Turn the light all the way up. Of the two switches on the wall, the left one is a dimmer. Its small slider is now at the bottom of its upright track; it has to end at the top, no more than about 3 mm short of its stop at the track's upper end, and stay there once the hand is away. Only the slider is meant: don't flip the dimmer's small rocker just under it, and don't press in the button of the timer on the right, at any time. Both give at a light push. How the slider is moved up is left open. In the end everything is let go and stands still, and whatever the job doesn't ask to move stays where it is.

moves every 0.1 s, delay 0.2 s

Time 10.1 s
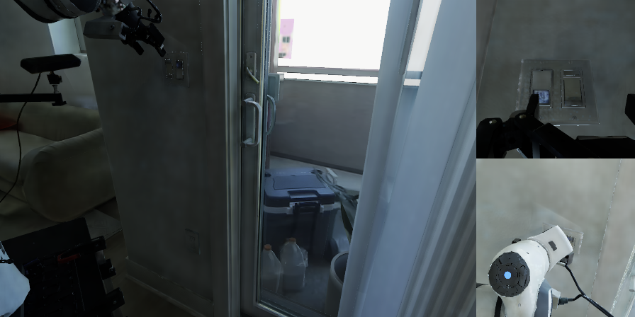C524 R435515486529575559412497548088e375451340

R498499494
R499500498
hold
R501501503
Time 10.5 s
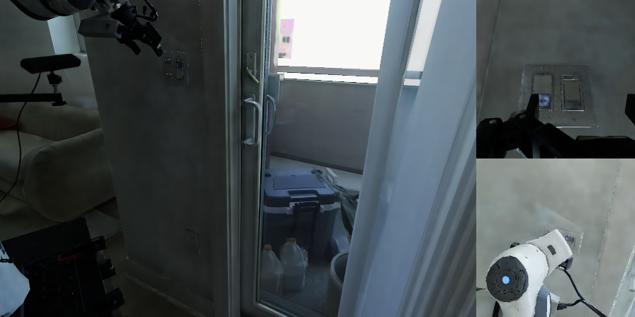C524 R434515483529576559412497548088e374452337

R501501503
R501501503
R501501503
R501501503
R501501503
R501501503
R501501503
R501501503
R501500503
R501499503
R501498503
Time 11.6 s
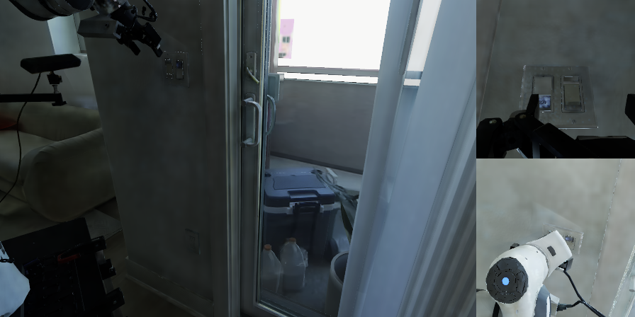C524 R434515482529576558412497548088e374452337

R501498503
R501498502
R501499502
hold
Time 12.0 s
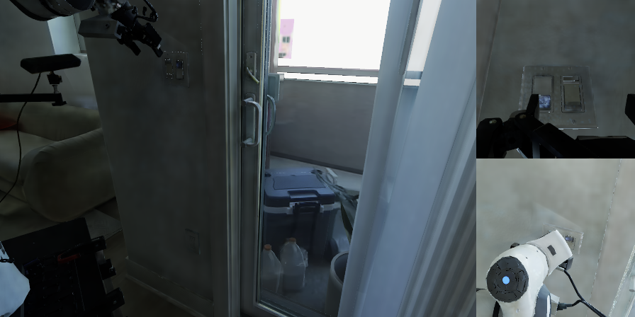C524 R434515483529576559412497548088e374452337

hold
hold
hold
hold
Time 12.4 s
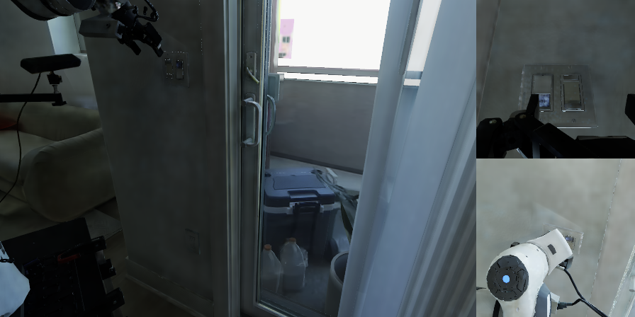C524 R434515483529576559412497548088e374452338

hold
hold
hold
hold
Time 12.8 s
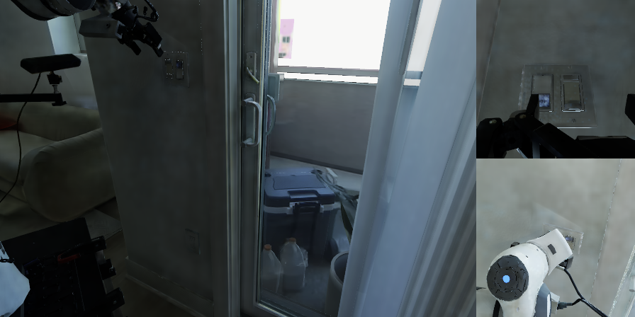C524 R434515483529576559412497548088e374452338

hold
hold
hold
hold
